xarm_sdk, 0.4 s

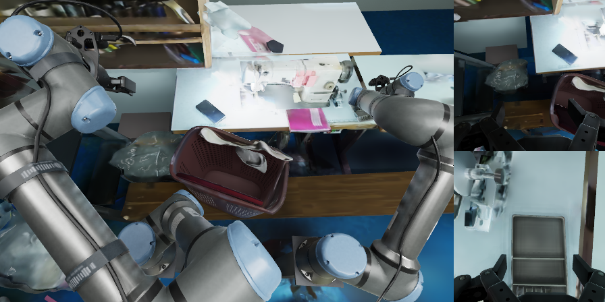R 725 -628 25, 33 8 -94, 22 -98 0, 88. L 375 363 472, 48 3 -88, 3 -100 -2, 88. Camera -83 22 978, 48 3 -87, 5 -100 0
right.set_servo_cartesian([724.5, -628.4, 25.2, -179.8, -20.1, 12.7])
right.set_gripper_position(850)
left.set_servo_cartesian([375.0, 363.0, 472.1, -178.7, -28.6, 1.1])
left.set_gripper_position(850)

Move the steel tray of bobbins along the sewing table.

right.set_servo_cartesian([724.5, -628.2, 12.7, -179.8, -20.1, 12.6])
